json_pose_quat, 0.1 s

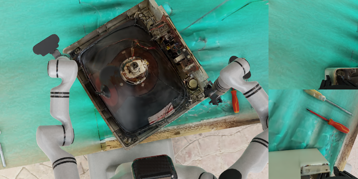R 259 -322 114, -23 1 -97, -88 -43 20, 22. L 518 225 92, 30 0 -95, 40 -91 12, 23. Camera 253 97 1449, 7 -9 -99, -15 -99 8
{"right": {"position": [0.259, -0.322, 0.114], "rotation": [0.058, 0.839, -0.532, -0.100], "gripper": 0.022}, "left": {"position": [0.518, 0.225, 0.092], "rotation": [0.031, 0.965, 0.212, 0.149], "gripper": 0.023}}

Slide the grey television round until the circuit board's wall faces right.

{"right": {"position": [0.235, -0.336, 0.115], "rotation": [0.088, 0.834, -0.531, -0.123], "gripper": 0.017}, "left": {"position": [0.528, 0.200, 0.098], "rotation": [0.057, 0.964, 0.206, 0.158], "gripper": 0.017}}
